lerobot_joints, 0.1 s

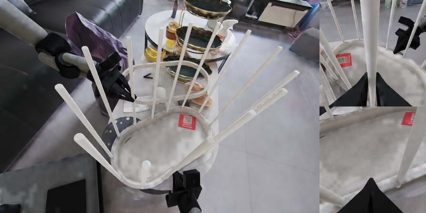R joints -10 13 -11 -82 -7 8 -77, 511 -2 41, 2 90 -44, 99 -8 -12, 0. L joints -26 100 -53 -133 59 -17 -9, 411 210 221, 71 -60 -37, -65 -76 -3, 10. Camera 382 -58 565, 25 52 -82, 95 -28 11
{"right_j1.pos": -9.9, "right_j2.pos": 13.1, "right_j3.pos": -11.5, "right_j4.pos": -82.0, "right_j5.pos": -7.4, "right_j6.pos": 8.3, "right_j7.pos": -76.8, "right_grip.pos": 0, "left_j1.pos": -25.9, "left_j2.pos": 100.1, "left_j3.pos": -52.8, "left_j4.pos": -132.7, "left_j5.pos": 58.5, "left_j6.pos": -17.2, "left_j7.pos": -9.1, "left_grip.pos": 12}

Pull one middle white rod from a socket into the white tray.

{"right_j1.pos": -9.9, "right_j2.pos": 13.1, "right_j3.pos": -11.5, "right_j4.pos": -82.1, "right_j5.pos": -7.4, "right_j6.pos": 8.4, "right_j7.pos": -76.8, "right_grip.pos": 0, "left_j1.pos": -26.9, "left_j2.pos": 100.1, "left_j3.pos": -52.2, "left_j4.pos": -133.4, "left_j5.pos": 58.9, "left_j6.pos": -15.8, "left_j7.pos": -9.2, "left_grip.pos": 6}
